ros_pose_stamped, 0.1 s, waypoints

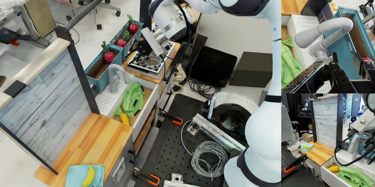R 620 -308 207, 61 52 -60, 79 -28 55, 29. Camera 223 340 915, 28 -54 -79, -89 -46 0
pose: {position: {x: 0.6199, y: -0.3081, z: 0.2071}, orientation: {x: 0.662, y: 0.602, z: 0.447, w: 0.011}}
gripper: {position: 0.0293}

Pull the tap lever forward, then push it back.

pose: {position: {x: 0.6354, y: -0.3221, z: 0.1527}, orientation: {x: 0.685, y: 0.551, z: 0.476, w: -0.024}}
gripper: {position: 0.0390}
